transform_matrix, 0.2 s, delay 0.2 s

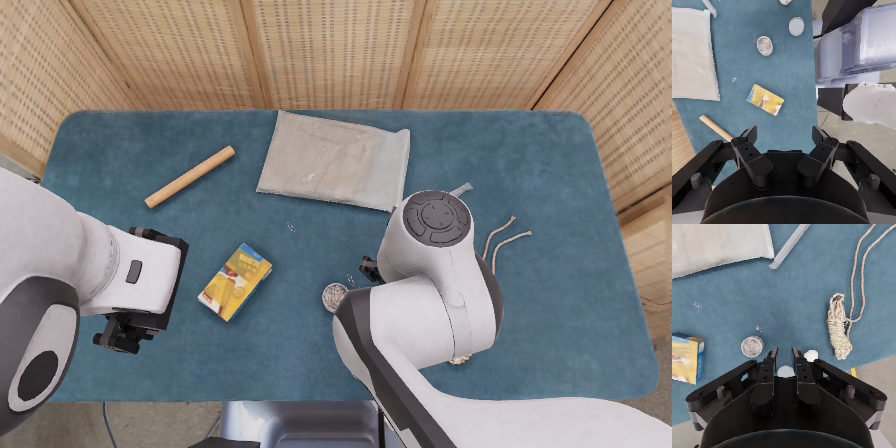R 421 -94 162, 0 0 -100, -25 -97 0, 22. L 337 242 326, 2 0 -100, -100 3 -2, 85. Camera 263 -6 860, 36 3 -93, 10 -100 0
right matrix: 0.968 -0.251 -0.003 0.421 -0.251 -0.968 0.000 -0.094 -0.003 0.000 -1.000 0.162; gripper: 0.022
left matrix: -0.032 -0.999 0.018 0.337 -0.999 0.032 -0.001 0.242 0.000 -0.018 -1.000 0.326; gripper: 0.085

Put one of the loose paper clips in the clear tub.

right matrix: 0.998 0.060 -0.002 0.446 0.060 -0.998 -0.001 -0.054 -0.002 0.001 -1.000 0.124; gripper: 0.021
